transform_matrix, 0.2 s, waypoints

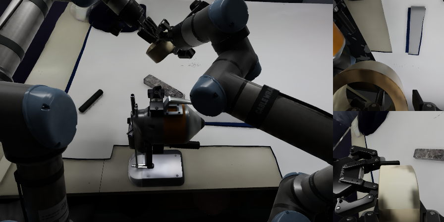R 516 -41 484, 63 40 -67, -24 -72 -65, 49. L 578 -33 454, -22 -73 -64, 97 -15 -17, 42. Camera -120 -1 896, 65 -6 -76, -4 -100 5
right matrix: 0.741 -0.237 0.629 0.516 -0.567 -0.721 0.397 -0.041 0.360 -0.651 -0.669 0.484; gripper: 0.049
left matrix: -0.033 0.974 -0.223 0.578 0.663 -0.145 -0.734 -0.033 -0.748 -0.173 -0.641 0.454; gripper: 0.042

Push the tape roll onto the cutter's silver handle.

right matrix: 0.740 -0.237 0.630 0.516 -0.568 -0.722 0.395 -0.041 0.361 -0.650 -0.669 0.484; gripper: 0.009
left matrix: -0.031 0.974 -0.222 0.578 0.663 -0.146 -0.734 -0.033 -0.748 -0.170 -0.642 0.454; gripper: 0.048
